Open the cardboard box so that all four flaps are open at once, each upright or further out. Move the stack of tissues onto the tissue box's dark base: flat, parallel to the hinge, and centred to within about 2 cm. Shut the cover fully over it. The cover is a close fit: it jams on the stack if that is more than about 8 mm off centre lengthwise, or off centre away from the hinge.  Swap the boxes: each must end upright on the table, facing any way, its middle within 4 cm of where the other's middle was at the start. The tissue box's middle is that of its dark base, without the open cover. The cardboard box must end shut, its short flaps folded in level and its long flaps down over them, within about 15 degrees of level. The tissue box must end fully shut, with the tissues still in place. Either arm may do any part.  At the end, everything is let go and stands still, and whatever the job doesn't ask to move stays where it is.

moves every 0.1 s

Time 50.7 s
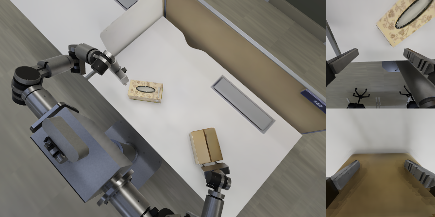C576 R572819237495596528402500482078e544747159 L434780367500600500566500425078e381732390

R500491502
R503483485
R504469482
R504458483
R503451486
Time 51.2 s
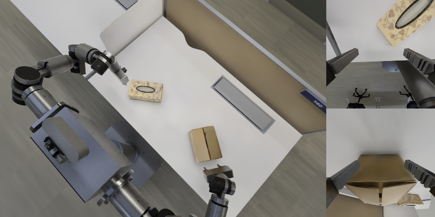C576 R573805231495596527402500481078e547742156 L434780367500600500566500425078e381732390

R503445488
R505447483491500498500
R506452477482500496500
R505464479482500495500
R504476484485500496500
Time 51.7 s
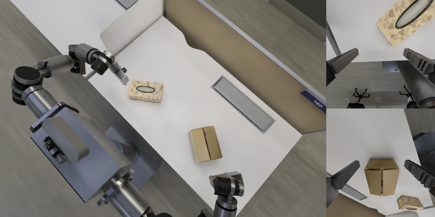C576 R576780221501600505402501482078e555731162 L434780367500600500566500425078e381732390

R502488492492499498500
R501496499e504493501
Re502494498
hold
hold
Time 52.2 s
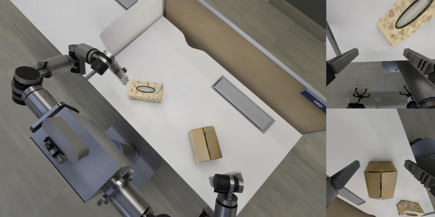C576 R575778220501600501402501481078e557729164 L434780367500600500566500425078e381732390

hold
hold
hold
hold
hold
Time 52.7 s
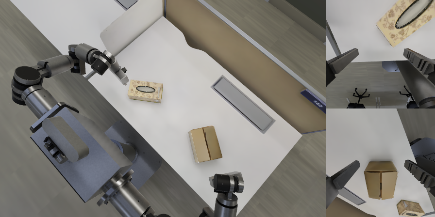C576 R575778220501600501402501481078e557729164 L434780367500600500566500425078e381732390

hold
hold
hold
hold
hold
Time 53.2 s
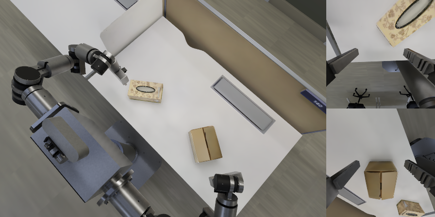C576 R575778220501600501402501481078e557729164 L434780367500600500566500425078e381732390

done
